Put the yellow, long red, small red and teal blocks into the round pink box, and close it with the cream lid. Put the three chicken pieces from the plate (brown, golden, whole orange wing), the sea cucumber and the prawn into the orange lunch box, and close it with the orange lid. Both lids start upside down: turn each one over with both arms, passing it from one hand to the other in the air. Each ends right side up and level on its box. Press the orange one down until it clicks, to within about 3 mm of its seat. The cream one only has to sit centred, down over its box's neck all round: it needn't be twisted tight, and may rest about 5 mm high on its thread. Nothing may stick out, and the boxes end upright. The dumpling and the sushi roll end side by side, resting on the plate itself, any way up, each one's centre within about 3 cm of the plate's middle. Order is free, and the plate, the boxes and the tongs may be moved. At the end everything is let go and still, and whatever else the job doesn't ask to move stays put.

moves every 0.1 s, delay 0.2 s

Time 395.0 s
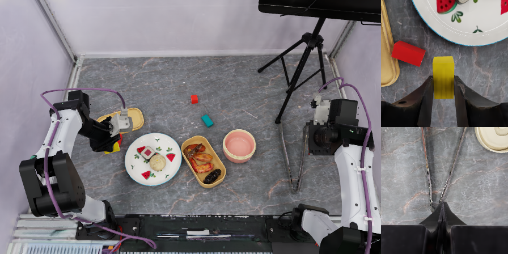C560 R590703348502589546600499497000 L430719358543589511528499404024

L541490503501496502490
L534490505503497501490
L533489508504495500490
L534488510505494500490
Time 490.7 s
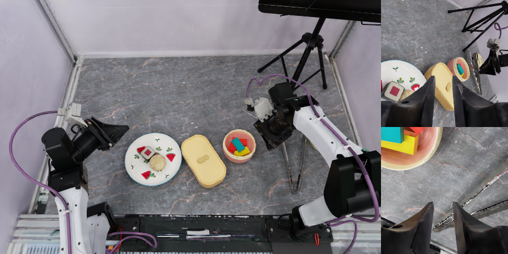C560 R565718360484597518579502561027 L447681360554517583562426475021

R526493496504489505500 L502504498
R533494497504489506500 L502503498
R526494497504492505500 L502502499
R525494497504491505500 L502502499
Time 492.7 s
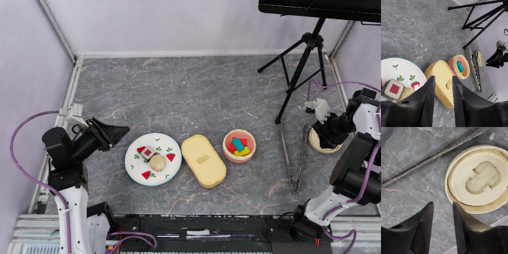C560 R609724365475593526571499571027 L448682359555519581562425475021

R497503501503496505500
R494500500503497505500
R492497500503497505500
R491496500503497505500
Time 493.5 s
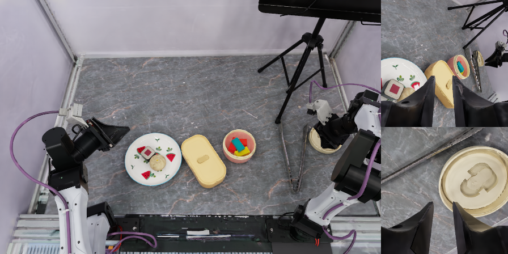C560 R611726366474592528569498572027 L448682359555519581562425475021

R496496498
R497496498
R500496499
R500496499
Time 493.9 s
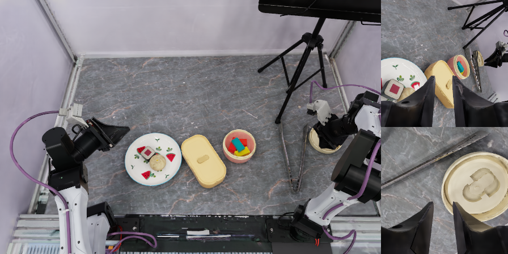C560 R609726366470591529568499573027 L448682359555519581562425475021

R501497499
hold
hold
hold
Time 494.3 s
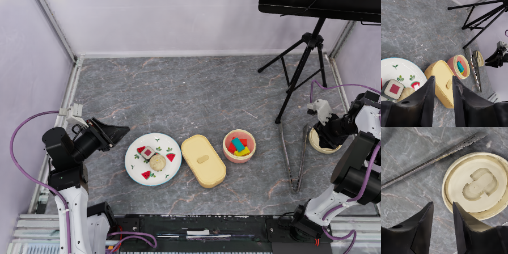C560 R609725366470591530568498573027 L448682359555519581562425475021

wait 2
R501509499
R502516499499500499500
R501517498
R503517502
R505517504
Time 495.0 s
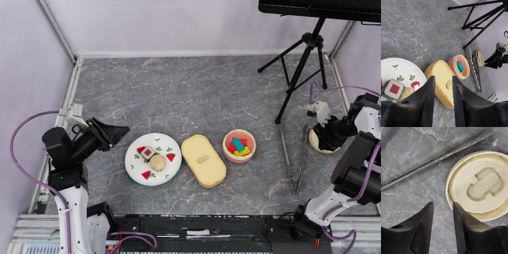C560 R609727364469591529568500573027 L448682359555519581562425475021

R505518504
R504519504
R504517504
R504516504
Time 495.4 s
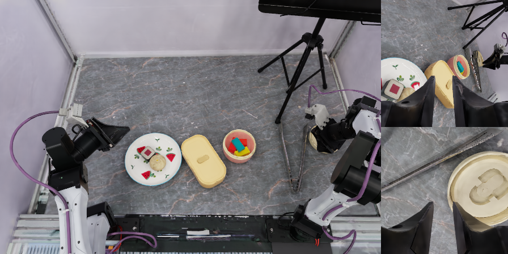C560 R608730364470591529568499573027 L448682359555519581562425475021

R504516504
R504517503
R503515502
R503512502
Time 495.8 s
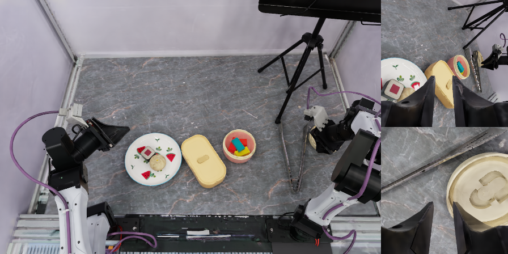C560 R609733364470591530568499573027 L448682359555519581562425475021

R504509502
R504508502
R503508502
R503508502
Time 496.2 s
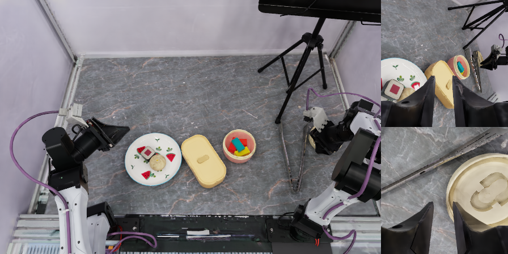C560 R609734364470591530568498573027 L448682359555519581562425475021

R503507501
R502504501
R502501500
hold
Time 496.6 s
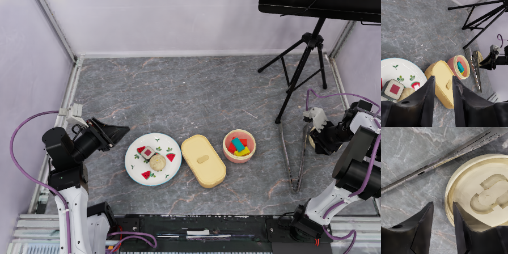C560 R609735365470591529568499573027 L448682359555519581562425475021

hold
hold
hold
R499500500500500500473
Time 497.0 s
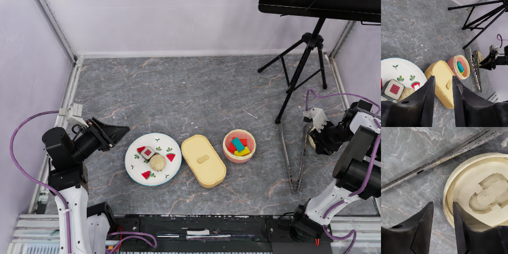C560 R610736365471591529568499573027 L448682359555519581562425475021

R499500500500500500473
R499500500500500500483
hold
hold
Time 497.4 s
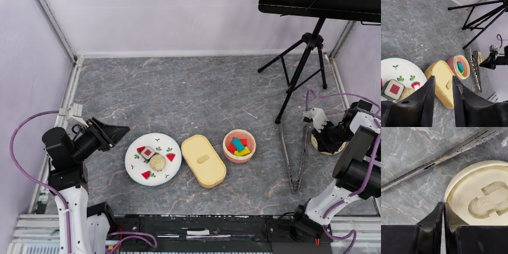C560 R610736365471591529568498573004 L448682359555519581562425475021

hold
R499485500 L506499502498502499540
R499470500 L511498504497504497540
R500469500 L511498504498504497535
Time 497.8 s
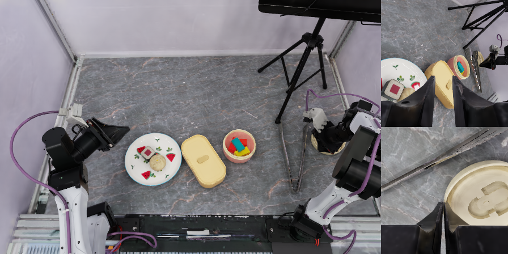C560 R610736365471591529568498573003 L448682359555519581562425475026

R500455503 L514495506498504496508
R500447505503501500498 L515491507498504496505
R497442504503501501498 L518491508497506495500
R489441502503501506498 L519489510497506495500
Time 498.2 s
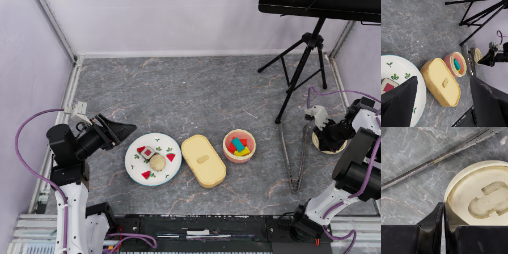C560 R609729364470591527568500573003 L452684360559520578558422476066

R479444499503502510498 L519486512497506494500
R471447497502502514498 L519481512499506494500
R462451498503503518498 L521478512500507494500
R455454499504504522498 L524476513501507493500
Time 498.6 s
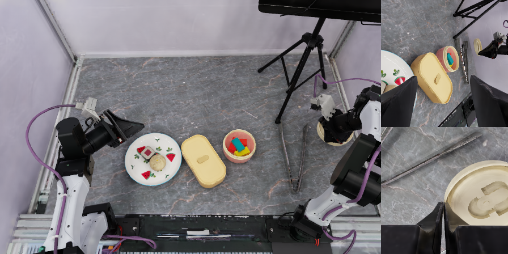C560 R609717365468590529568501573003 L457686362565523572552417480066

R458463500504503520498 L520478512501506494500
R455464501505504522498 L521479512500507494500
R453463503506504523498 L522478513500507493500
R460465505506504519498 L520478511501506494500
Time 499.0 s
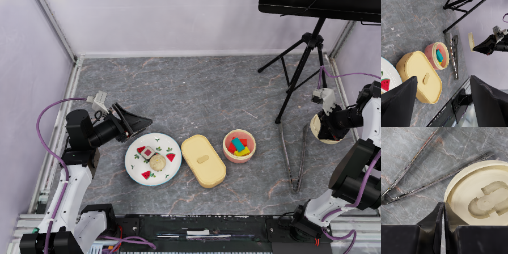C560 R599709364455584531570511571003 L463685365572523566545413481066

R456464504506504521498 L522479511500507493500
R453464502506504524498 L523478512500508492500
R460469501505503521498 L520478511501507494500
R456469500505503523498 L523479511500508493500
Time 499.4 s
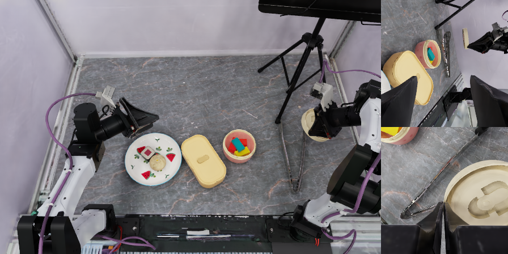C560 R589702365443573536569520569003 L470683368577521560538409484066

R454468501505504525498 L525478509500509492500
R459472501504503522498 L522478508501509493500
R457468502506503523498 L524478508500510492500
R456464505507504524498 L525477508499511491500
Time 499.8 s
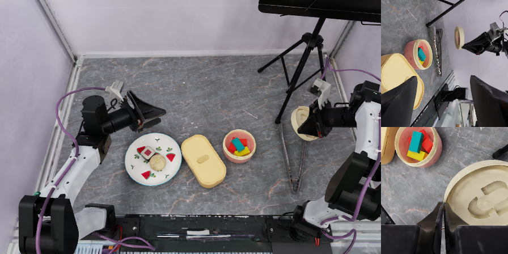C560 R578697363431562539567532567003 L476683372582520554532406486066

R462469504506503521498 L522477507501510492500
R460465504507503523498 L525479507500510492500
R459463506507503525498 L526478506499511492500
R465468505506502522498 L523478505500510493500
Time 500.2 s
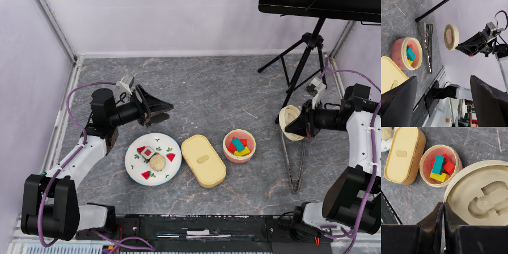C560 R569693363425551543564540566003 L481682374586517549526404489066

R462463506507501523498 L524478507500510492500
R461458508509502524498 L524480507499510491500
R466465506508501521498 L522480506500510492500
R464459505509501522498 L525481506499511492500
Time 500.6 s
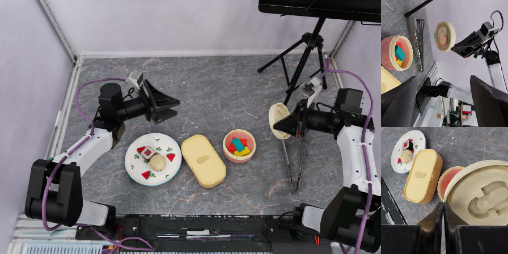C560 R559689363420536548559549563003 L487680377590514542519402492066

R464452509510502523498 L526479506499511491500
R469459508509501520498 L522479505500510492500
R467456507509502521498 L526480504499510492500
R467451509511505522498 L529480504498511491500
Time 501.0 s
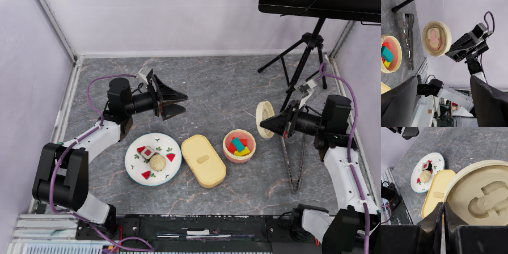C560 R548685363415519550550559563003 L494679379593510535512401496066

R473457508511505518498 L526480503500510492500
R472456506511506519498 L529482501500509493500
R477455508511508519498 L527483498500507494500
R476460508510508519498 L528481498501506495500
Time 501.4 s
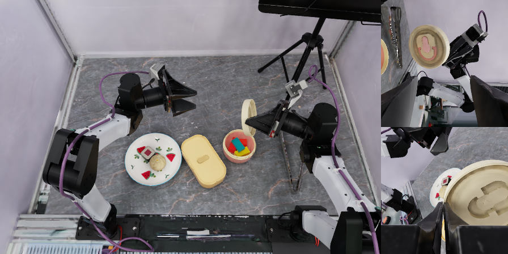C560 R537680363413504549539566564003 L501678381596506528506400500066

R483467507508506516498 L522483499502505496500
R488469508507507515498 L518486500502502497500
R491470508508507513498 L515488501502501497500
R490471505508506513498 L516489501503500498500
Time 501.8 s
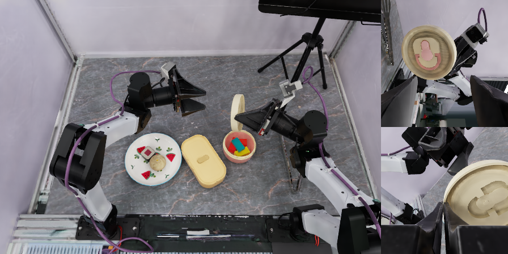C560 R529674364415490552532568565003 L508676380598503521502400502066

R491474504507505511498 L516489501503500498500
R493476504507506511498 L514489502503500498500
R494476504506505510498 L512488503503500498500
R494477503506505510498 L512489503503500498500
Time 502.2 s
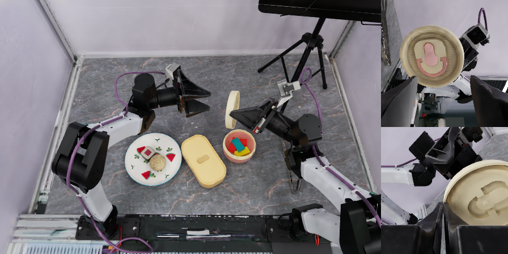C560 R526671364417483554529569566003 L511676378598502520502400503066

R494478503506504509498 L512489503503500498500
R496478503506504509498 L511489502503500498500
R498480502506504507498 L509489503503500498500
R501482502506504506498 L507489504503499499500
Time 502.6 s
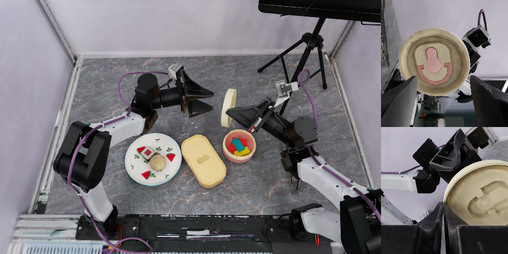C560 R523669365419479555526570566003 L514676378598502520501400503066

R502483501506503505498 L505489504503499499500
R501483500506502505498 L505490504503499499500
R501484500505502505498 L505490503503500499500
R501486500505502504498 L504492502
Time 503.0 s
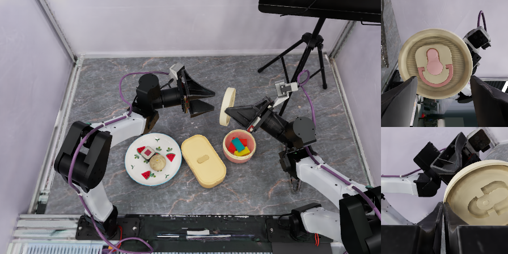C560 R523668365421477556526570566003 L514675378598501521501400503066

R500489500503501503498 L503496501
R501493500
R500496500 L501503501
R500498500 L500503501
